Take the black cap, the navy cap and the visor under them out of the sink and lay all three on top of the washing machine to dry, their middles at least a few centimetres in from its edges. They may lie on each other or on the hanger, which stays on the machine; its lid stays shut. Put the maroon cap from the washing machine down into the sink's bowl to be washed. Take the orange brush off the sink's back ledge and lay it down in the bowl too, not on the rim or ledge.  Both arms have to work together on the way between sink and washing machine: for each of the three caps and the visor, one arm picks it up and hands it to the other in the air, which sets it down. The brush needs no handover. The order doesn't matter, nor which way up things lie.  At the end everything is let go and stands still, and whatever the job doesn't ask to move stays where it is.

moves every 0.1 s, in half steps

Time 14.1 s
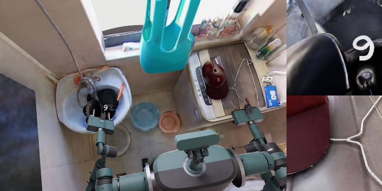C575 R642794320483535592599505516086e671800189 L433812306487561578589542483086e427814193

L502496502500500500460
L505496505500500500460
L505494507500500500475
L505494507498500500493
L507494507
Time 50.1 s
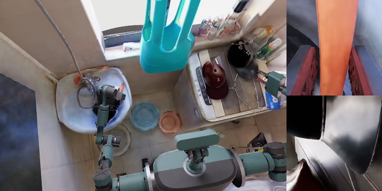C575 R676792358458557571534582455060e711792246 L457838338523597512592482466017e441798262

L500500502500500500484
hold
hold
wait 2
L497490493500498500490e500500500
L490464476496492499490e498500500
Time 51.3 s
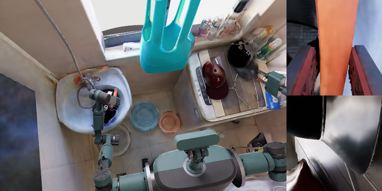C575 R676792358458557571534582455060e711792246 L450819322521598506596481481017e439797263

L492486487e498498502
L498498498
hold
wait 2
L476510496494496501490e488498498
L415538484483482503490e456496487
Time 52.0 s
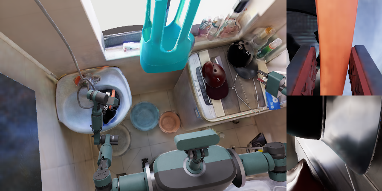C575 R676792358458557571534582455060e711792246 L444820320520598502597480486017e436796262

L350564466473466506490e423492473
L309570443467456505490e405484462
L307558426469454501490e405478460
L338538425478458498490e421476463
L399520449488472500490e452484474
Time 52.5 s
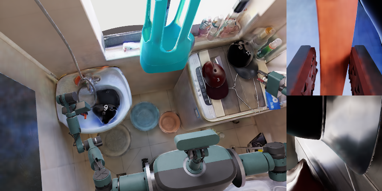C575 R676792358458557571534582455060e711792246 L400834304521597486595483527017e415792253

L461506479496490501490e481492491
L494502497
hold
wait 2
L504512499
L506522499
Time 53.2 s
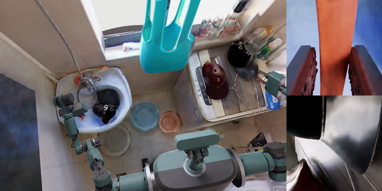C575 R676792358458557571534582455060e711792246 L397836302521597485594484529017e414792251

L507526497
L507528497
L507528497
L505528497
L505528497
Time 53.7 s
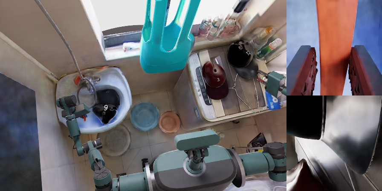C575 R676792358458557571534582455060e711792246 L399843302521597486594484530017e415795249

L507524497
L506522499
L504520499
L504518499e495502493
L504518499
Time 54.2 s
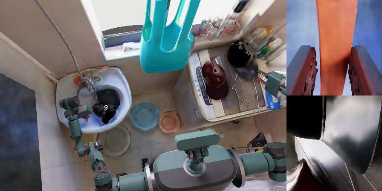C575 R676792358458557571534582455060e711792246 L401848302521597486594483529017e416796248

L503516496
L502514498
L502512498
L502510498
L502510500
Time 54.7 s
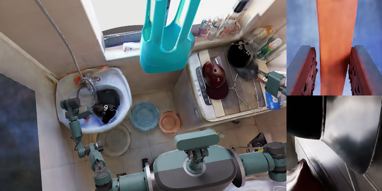C575 R676792358458557571534582455060e711792246 L401852301521597486594484530017e416797246

L502510500
L502508498
L502508498
L502508500498500498490
L502506500
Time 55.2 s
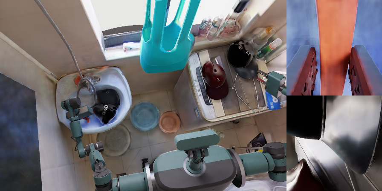C575 R676792358458557571534582455060e711792246 L401855301522596484594484530017e416798246

L500504500
L500504500
L502506500
L502506498
L502506498
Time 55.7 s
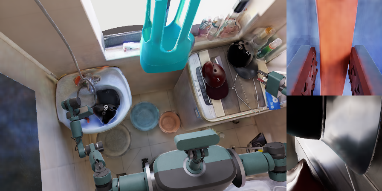C575 R676792358458557571534582455060e711792246 L401856301522596485594483530017e417798246

L500506500
L502504500
L502504500
L500506500
hold
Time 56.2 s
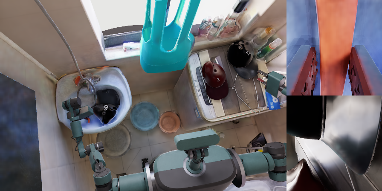C575 R676792358458557571534582455060e711792246 L402857301522596485594483530017e417798246

hold
hold
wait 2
L500500500500500500518
L500498500500500500518
L498488502500500500511
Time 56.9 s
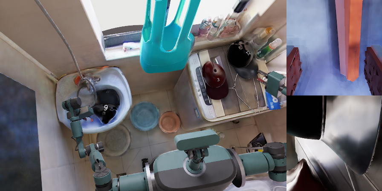C575 R676792358458557571534582455060e711792246 L402857301522596485594483530034e417798246

L495478503
L495474505500500500540
L493472505500500500540
L493472505502500500532
L495476505502500500514
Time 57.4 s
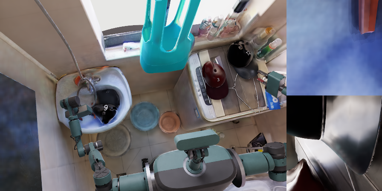C575 R676792358458557571534582455060e711792246 L401851302522596485594483529080e416796248

L495476503
L493474505
L493472505
L495480503
L495480503
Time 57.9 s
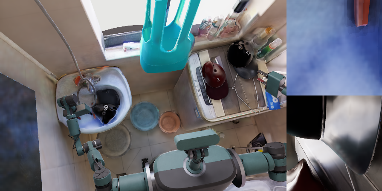C575 R676792358458557571534582455060e711792246 L400845303522596485594483529081e415794250

L493474503
L493472505
L495480503
L498492502
hold
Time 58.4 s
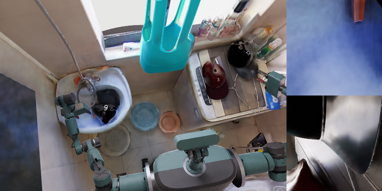C575 R676792358458557571534582455060e711792246 L399840304522596485594483529081e414792251

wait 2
L496502528512490498500e506502501
L485504579537468494500e520510503
L480502584540464492500e522512502
L490502537517484497500e510504502
L497498508
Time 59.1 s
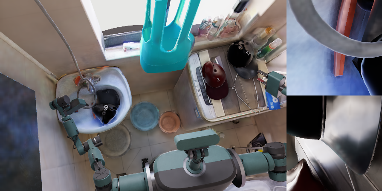C575 R676792358458557571534582455060e711792246 L395840317526596511587472541081e416794251

hold
hold
hold
L508508511507494493500e509510495
L528526541524474478500e527526486
L540540567538452464500e549544475
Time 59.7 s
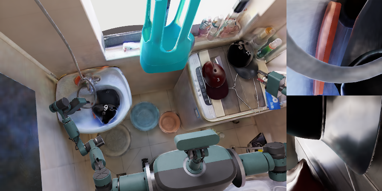C575 R676792358458557571534582455060e711792246 L397842321532592521580462546081e419796250

L531542570541440458500e559550471
L512534553535442459500e555542470
L500522526521460473500e536526479
L499508508508484491500e515510492
hold
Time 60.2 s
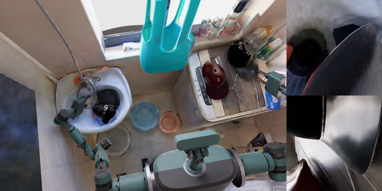C575 R676792358458557571534582455060e711792246 L401849332539572557543431558081e430805245

hold
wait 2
L511504508507504497500
L520506513513510494500
L522506514513510494500
L518506511511508496500
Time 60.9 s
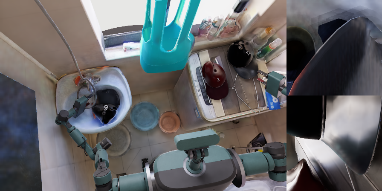C575 R676792358458557571534582455060e711792246 L405850335544566561544425550081e430805245

L521504509511508496500
L525502510513510494500
L525504508511510494500
L521502507509508493500
L519498505509508493500
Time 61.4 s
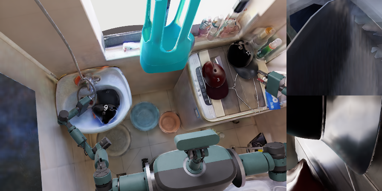C575 R676792358458557571534582455060e711792246 L412851337554556563544418536081e429804245

L518498503507506493500
L518498503505504493500
L516498503505506493500
L514498502505506493500
L512496502503504494500
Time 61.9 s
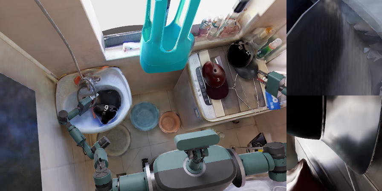C575 R676792358458557571534582455060e711792246 L416851338560550563541414530081e428803246

L510496502503502496500
L516492503504502490500
L522486502503502482500
L524482502503500480500
L518486503502500486500
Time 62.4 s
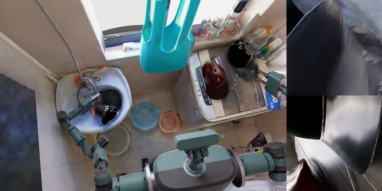C575 R676792358458557571534582455060e711792246 L420848338566541564531409527081e428802247

L508494501499500494460
L502498500500500498460
L500498500500500500460
L500498500500500500460
L502500500500500500464
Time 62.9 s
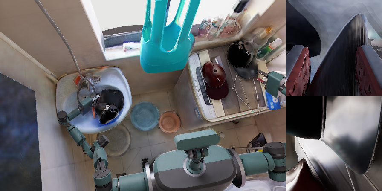C575 R676792358458557571534582455060e711792246 L420848339566539563529408527024e428802248

L500500500500500500477
L500500500500500500481
L500500500500500500481
L500500500500500500481
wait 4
L500494490
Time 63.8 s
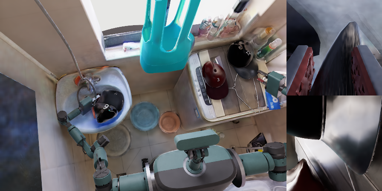C575 R676792358458557571534582455060e711792246 L420847338567539563529408527020e428802247

L499486480500498500490
L500486478500496500490
L500488478
L500488476500496500490
L500486478
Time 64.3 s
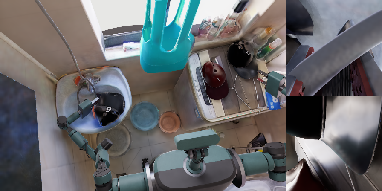C575 R676792358458557571534582455060e711792246 L420843333565539565528408527018e432806243

L501490482500496500490
L498486486
L500480488
L500476488500498500490
L498476488500496500490
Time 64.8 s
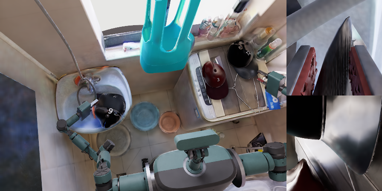C575 R676792358458557571534582455060e711792246 L420838329563539567528408528014e436809240

L498478488
L500478488500498500488
L499484492
L499484494
L499478492498498500500
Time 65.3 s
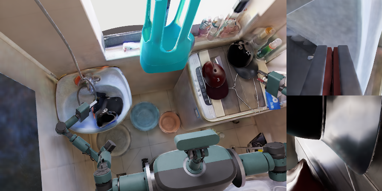C575 R676792358458557571534582455060e711792246 L420833326562539568527408528000e438809239

L499474492
L499474492500498500500
L499474492
L497474491500498500500
L499480494
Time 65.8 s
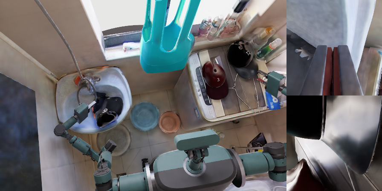C575 R676792358458557571534582455060e711792246 L419826324561539569526408529000e439810239

L499480494502498500500
L499476492
L499474492500498500500
L497474491
L497474491500498500500
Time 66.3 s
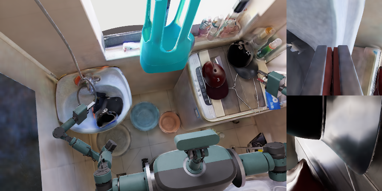C575 R676792358458557571534582455060e711792246 L419819322559539570526408530000e440810240

L499474494
L499480496
L500490498
hold
hold
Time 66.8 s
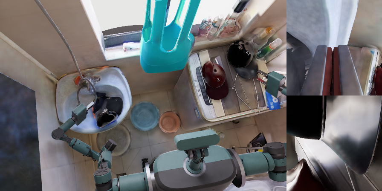C575 R676792358458557571534582455060e711792246 L419815321559539570526408530000e439810240

hold
L498512502500506510540
L497526504499514520540
L498520502498512514540
L499518504500512514533
L499524506501516520515
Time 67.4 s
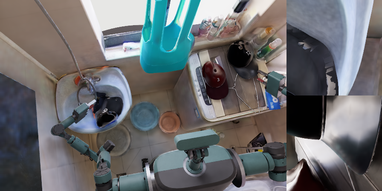C575 R676792358458557571534582455060e711792246 L419820322561548564542413525062e436809240

L498518502500512514500
L498518502497512516500
L495526505498516522500
L495518503500512514500
L495518503500512514500
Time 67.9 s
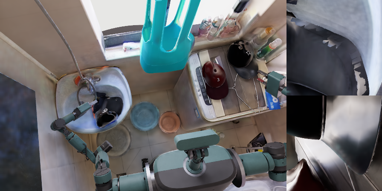C575 R676792358458557571534582455060e711792246 L419826322560558556558421520064e431807240

L493524505501516520500
L495518503499512516500
L493518503497512516500
L491524503499516520500
L491518503500510514500
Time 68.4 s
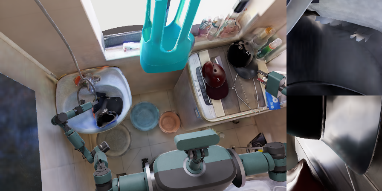C575 R676792358458557571534582455060e711792246 L417831323556567548572431512064e426806240

L491518503500510514500
L489524502501516520500
L491518503499512516500
L489518502498512514500
L489522502499516518500
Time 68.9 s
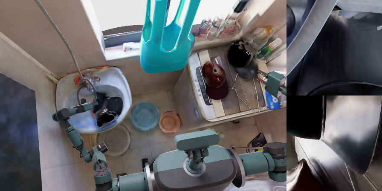C575 R676792358458557571534582455060e711792246 L414837324550576540583444502064e423804241

L491518503499512516500
L491516503500510514500
L491516503500512514500
L491516503500510512500
L492514501500508512500
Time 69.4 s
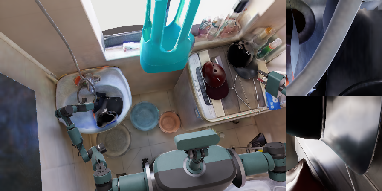C575 R676792358458557571534582455060e711792246 L412842325544583535589456493064e420803241

L494512501500508510500
L496512501498508510500
L496510501498508510500
L496510501501506508500
L494508501501506506500
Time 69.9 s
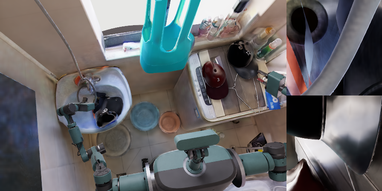C575 R676792358458557571534582455060e711792246 L411844325539586532592464487064e419802241

L496508501499506506500
L498506502499504506500
L498504502
L496506501501504504500
L498506502501504506500
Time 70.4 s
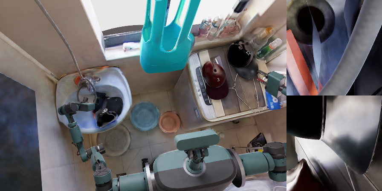C575 R676792358458557571534582455060e711792246 L410846326536588531593468483064e419802241

L498506500499502504500
L496506499499504504500
L498504502
L498504502499502504500
L498506500499504506500
